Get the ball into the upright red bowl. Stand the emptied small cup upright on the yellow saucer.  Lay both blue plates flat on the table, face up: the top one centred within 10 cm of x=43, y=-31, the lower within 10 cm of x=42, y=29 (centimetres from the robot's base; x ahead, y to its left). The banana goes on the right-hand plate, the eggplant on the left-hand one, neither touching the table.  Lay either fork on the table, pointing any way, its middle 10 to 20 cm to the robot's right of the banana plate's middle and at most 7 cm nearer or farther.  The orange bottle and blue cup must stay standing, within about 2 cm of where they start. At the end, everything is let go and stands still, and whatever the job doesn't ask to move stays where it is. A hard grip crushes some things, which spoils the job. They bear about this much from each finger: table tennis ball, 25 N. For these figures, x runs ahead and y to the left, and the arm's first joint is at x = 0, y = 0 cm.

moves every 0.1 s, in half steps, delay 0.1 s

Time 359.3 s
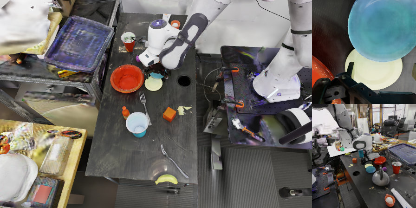C563 R496737402496599489598501480088e576587398

R494504503
R494500503
R494498503
hold
hold
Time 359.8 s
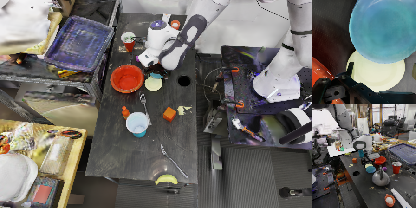C563 R495738402496599490598502479088e575588397

hold
hold
hold
hold
R503504508
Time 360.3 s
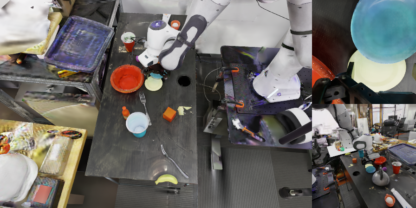C563 R495738402496599490598502480088e575588397

R502506517499502497500
R505508521
R507506522
R506504514
R505502507
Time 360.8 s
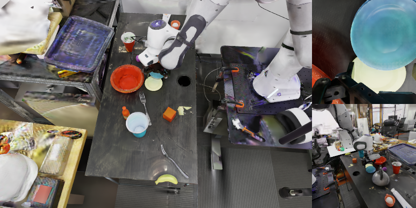C563 R496739405496600491598502479088e575589398

R503500504
hold
hold
hold
hold
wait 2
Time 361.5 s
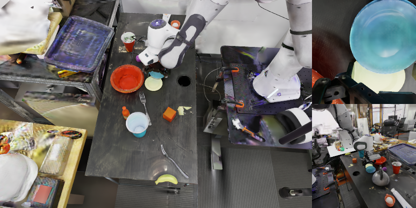C563 R496739406497600491598501478088e575589398

hold
hold
hold
hold
hold
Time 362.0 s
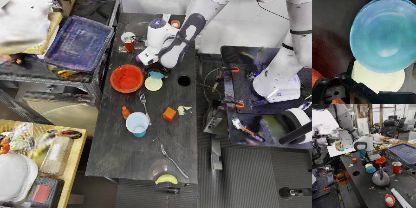C563 R496739406497599490598501479088e575589399

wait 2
R503500504
R503502508
R502502510
R503502513
R503502511
R504502509
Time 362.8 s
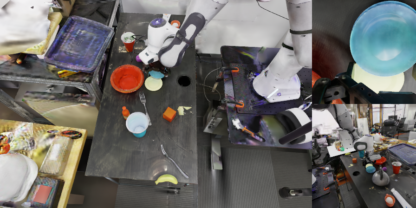C563 R496739407497599490598501479088e575589400

R503500506
hold
hold
hold
hold
R501500498500500500482
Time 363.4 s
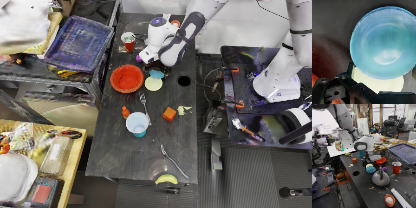C563 R497739408497599490598501479088e575589400

R501500498500500500482
R501500498500500500485
R501500498500500500486
R501500498500500500486
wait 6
R512486499
R521472498
R521448498
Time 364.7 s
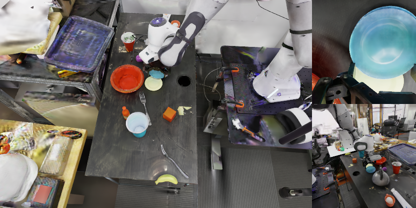C563 R497739408497599490598501479085e575588400

R520426497
R504414500
R494412503
R495434504
R500460504
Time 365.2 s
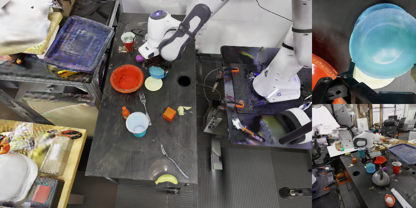C563 R496729407497599489598501480085e580583399

R504480505
R506490505
R506492505
R506492505
R506492505
R506492505
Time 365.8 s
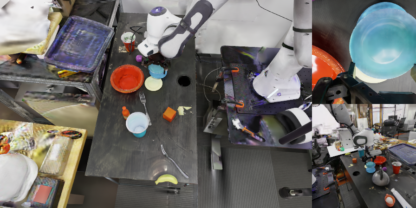C563 R496727407497599489598501480085e582582399

R507492504
R505494503
R503498499
hold
hold
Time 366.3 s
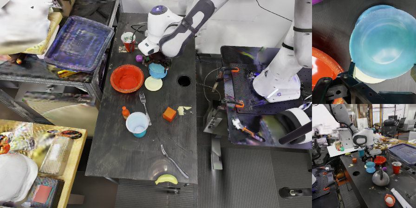C563 R497725408497599490598501479085e583581399

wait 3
R519504507500498500490
R542506515502494501490
R583510536504488500490
R616510555506482501490
R641510580508476502490
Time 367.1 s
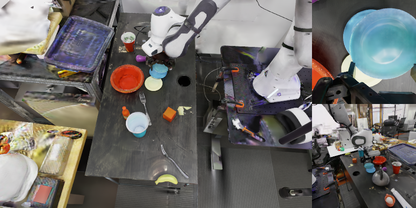C563 R504727410500600491598499481085e584579399

R655510596510474503490
R646508618511472506490
R633508634511472506490
R601514640509474505490
R572524639509476505490
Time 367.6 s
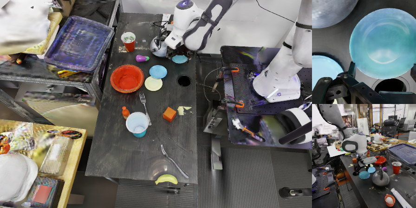C563 R530731430503600496600497494085e592575404

R542536607506480505490
R520550575505484507490
R504556540503488506490
R493558521502490505490
R495546509502492505490
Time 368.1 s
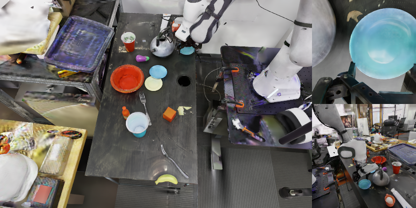C563 R541736445502600499600498502085e594576411

R499536502502494505490
R495524504502494505490
R493516505502494505490
R492510507502494505490
R490508506502496505490
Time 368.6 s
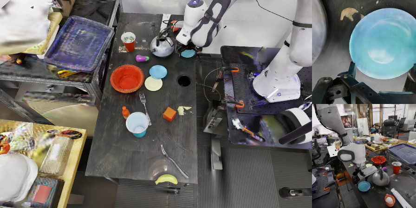C563 R542740445503600499600498503085e591579413

R490508506502496505514
R490508506502496505500
R493508505
R495508504
R498506504
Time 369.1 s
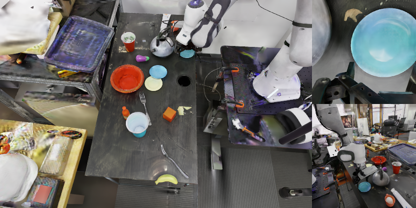C563 R541741445501600500600499505088e590579413

R498504504
hold
hold
hold
hold
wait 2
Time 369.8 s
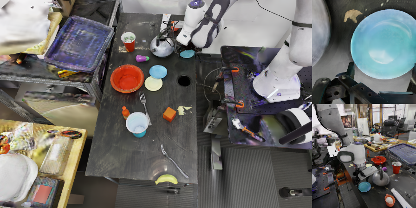C563 R541741446500600500600500505088e590580414

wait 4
R509490482
R516480465
R513458457
R508434454498500499500
R476420434497498501500
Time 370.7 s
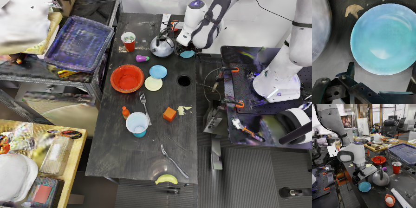C563 R540740443500600500600500507088e591578412

R448416413495496502500
R416428384492494503500
R394444369490494502500
R382462367491492500500
R375478372489492499500
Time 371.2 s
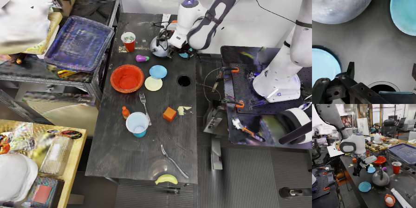C563 R526729427497600496599504512088e594574406

R375496384491494500500
R376514396489496499500
R395540419493498496500
R410558438493498496500
R441570470496500495500
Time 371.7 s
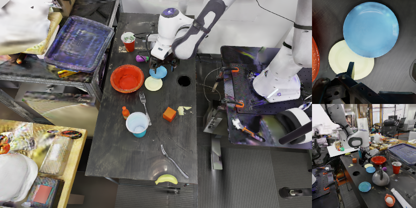C563 R504728407494599491598507518088e586579402

R467574494498502495500
R483562511500504496500
R487548520
R498528521
R510516519
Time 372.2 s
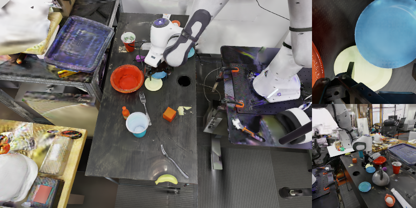C563 R499739405497599488598505518088e577587404

R511508513
R511502510
R509502505
R509500505
R509500505
R509500505
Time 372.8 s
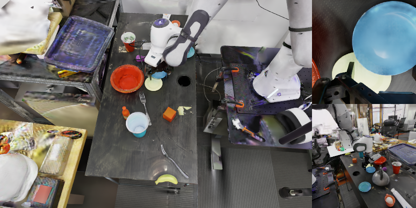C563 R499740406497599488598505517088e577589405

R509500505
R507500504
R505498503
R504496502
R503496499
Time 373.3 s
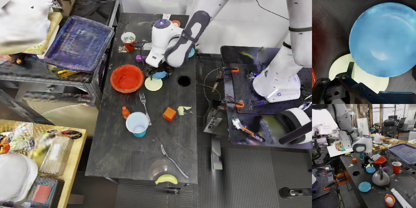C563 R500741407496599489598505518088e577589405

R501494498
R501494498
R501494498
R501496498
hold
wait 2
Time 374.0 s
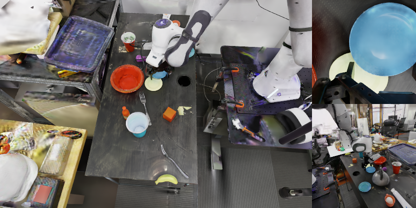C563 R500740407496599489598506518088e577588405

hold
hold
hold
R497502505
R494502508500502500500
R494502511500504500500
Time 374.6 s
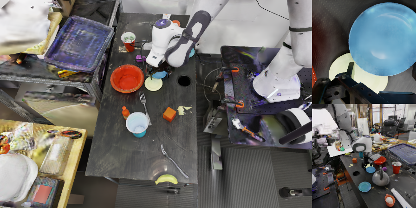C563 R501741407496599490598505517088e577588405

R495502513
R494502508
R493502505
R492502503
R492502503
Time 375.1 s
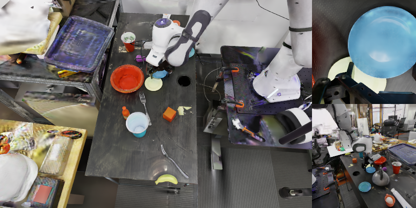C563 R501741409496599490599505516088e577588405

R492502503
R492502503
R493502501
R495502502
R497504501
R500504500
R500504500
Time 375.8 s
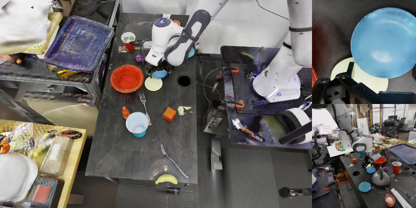C563 R500740409496599490599506516088e577588405

R501504498
R499504497
R499504497
R499502497
hold
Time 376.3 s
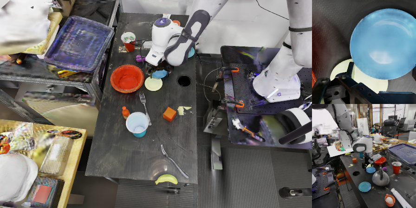C563 R500741409496599490599506516088e577588405

hold
hold
hold
R501500498499500497482
R501500498499500497482
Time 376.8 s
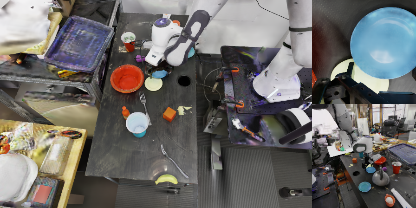C563 R500741409496599490599506516087e577589405

R500500500500500500485
R500500500500500500487
R500500500500500500487
R500500500500500500487
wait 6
R510486498
R520472497
R520448497
R520424497
R512414499
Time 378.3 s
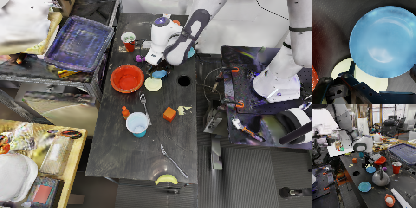C563 R500739409497599489599505516084e578587405

R502412501
R504436500
R510460498
R513478497
R515490497
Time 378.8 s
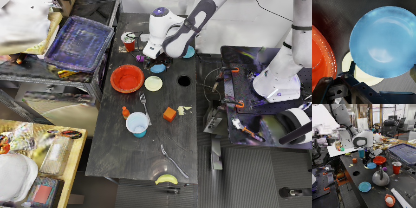C563 R498728409496599490598505517084e583582404

R515490497
R513490496
R511490497
R507490499
R504494500
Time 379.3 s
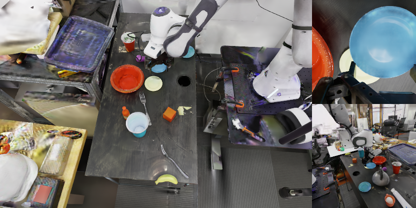C563 R500728409497599489599505516084e584581403

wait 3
R497504501
R496504500
R496504500
R496504500
R496504500
R496504500
R497504501
R510500480500506500490
R526498459500512500490
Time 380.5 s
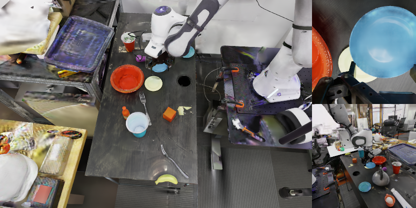C563 R500727409497599490599505515084e585580402

R551494418503522499490
R571486388506532501490
R586476360509538500490
R595466346511542501490
R591462345511544501490
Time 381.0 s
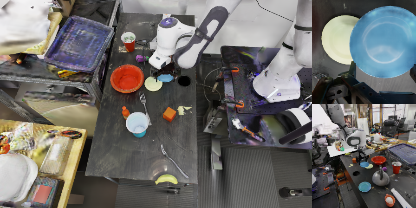C563 R509728391499600490600501499083e587577396

R587462349512546504490
R573462349512548504490
R562466350512548504490
R540470345510546503490
R521474342508546502490
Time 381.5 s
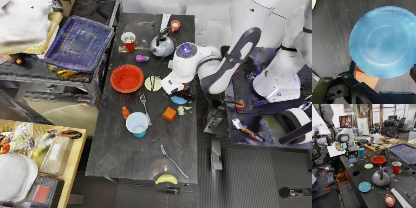C563 R523723358500600496595499469083e595571381

R494500342507544499490
R471526343507542499490
R464564378507532499490
R468600409508524497490
R473610452508514497490
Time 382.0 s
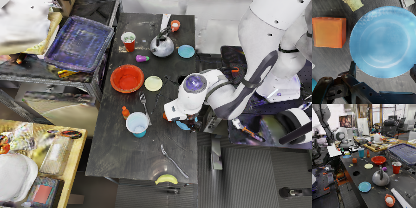C563 R526724328500600497584499445083e593574369

R473602479506508501490
R471580492
R472558497502500505490
R486538502501498507490
R496524507501496507490
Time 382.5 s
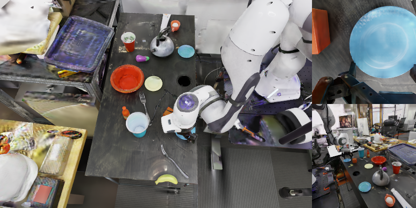C563 R525739324503600499580497440083e583584362

R498514508501496507490
R496508507501496507490
R495504506501496507490
R495502506502496505490
R495502506503496506514
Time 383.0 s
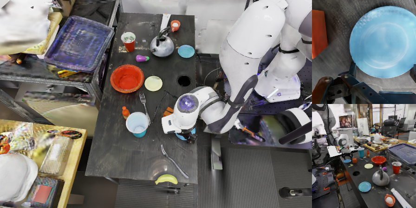C563 R525741324503600499580497440084e582585362

R495502506503496506505
R495502504502498505505
hold
hold
hold
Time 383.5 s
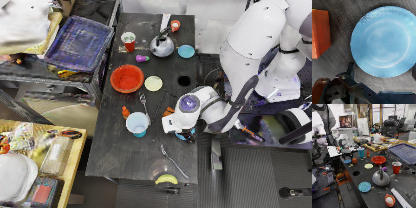C563 R525741325501600500581499441088e582585361

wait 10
R497490492
R497482485
R495458479500504500500
R497436476500508500500
R486426448501528498500
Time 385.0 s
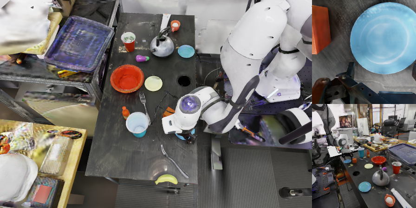C563 R524740323499600500580500440088e583584360

R478422421502548496500
R466434388500570496473
R454450366501582494473
R447468354501590494477
R438486346501594494487
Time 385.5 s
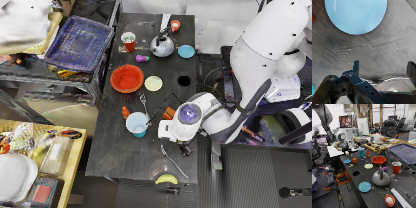C563 R518728307498600499555501416070e588583355

R435502352501590494500
R434514358501586494500
R442524385501568494500
R450528409501552494500
R467538442502532492500
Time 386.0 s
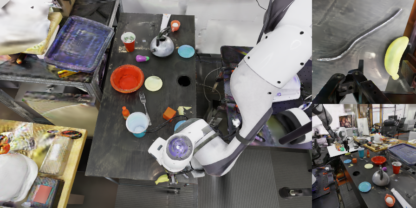C563 R508725283497600499506500400062e587592343

R482542470502518492500
R492534485502508492500
R498522490501504494500
R502510492499504493500
R503502490499502493500
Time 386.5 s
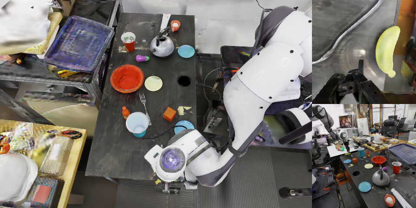C563 R504731278498600500496500400062e584600338

R505500491499502493500
R505502494499502493500
R505504494501502494500
R504504497
R501504498
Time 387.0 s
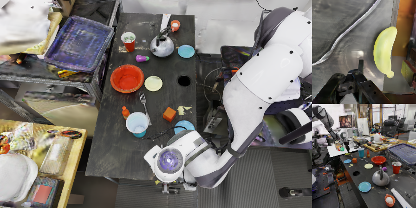C563 R505731277500600500494500400062e584600338

hold
hold
hold
hold
hold
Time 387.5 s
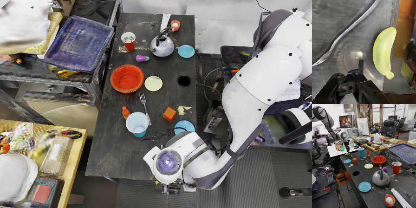C563 R505731277501600501494501400062e584601337

R500518496498496499500
R500538491498492499500
R500548491499494502500
R498550490
R505540496
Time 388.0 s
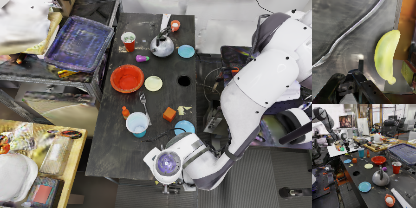C563 R506735277502600502497502400062e583603336

R509528500
R506514501
R504506500
R504500500
R504500500
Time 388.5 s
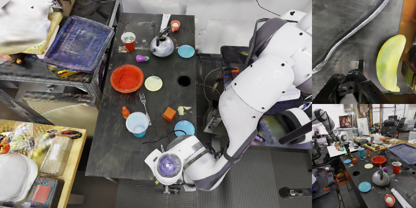C563 R506739278502600502497502400062e582606335

R504500500495500502460
R504500500495500502460
R504500500496500503460
R506496501497500501460
R504494500498500499461
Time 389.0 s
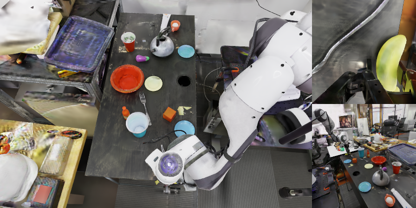C563 R506740277500600501497501400034e582606335

R505498503498500499471
R503498504498500499473
R500498504500500500474
R501498503501500498474
hold
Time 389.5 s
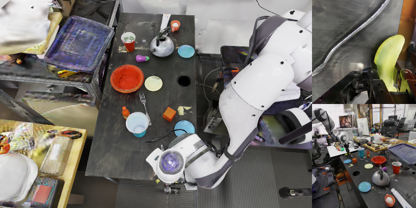C563 R507740278500600500497500400026e582605336

hold
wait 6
R505484507
R513472514
R511450513
R513432514
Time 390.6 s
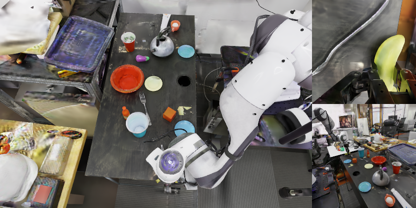C563 R507738278501600500497500400026e583603337

R503426506
R496430500
R495454502
R495478504
R497498505
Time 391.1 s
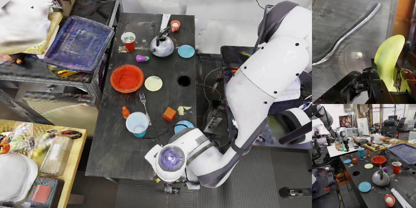C563 R507726277502600499497499400026e585597340

R496506507
R496508507
R496506507
R497506505
R498506504
R499506502
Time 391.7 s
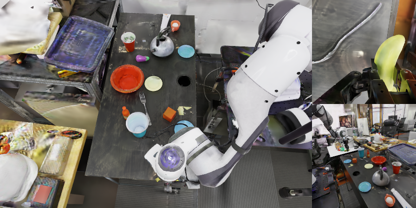C563 R507725278501600500498500400026e586596340

R498506499
R499504497
R499502497
R497500496
R497500496
